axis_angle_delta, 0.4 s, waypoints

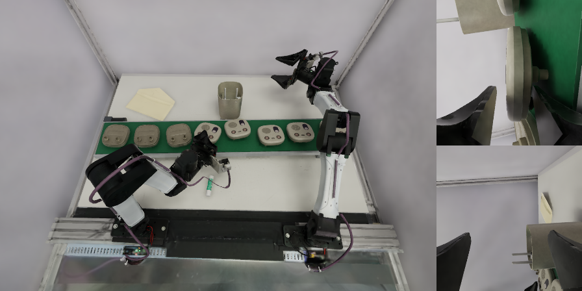R 637 -193 196, 61 79 -2, -4 0 -100, 88. L 337 92 94, 86 -44 -24, -25 5 -97, 44. Camera -124 11 844, 50 3 -87, 5 -100 -1

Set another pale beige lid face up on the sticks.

right position: 0.0 0.0 0.0; rotation: 0.22 0.95 -0.23 0.1
left position: -0.1 0.0 0.1; rotation: 0.72 -0.54 -0.44 0.7; gripper: 1.2
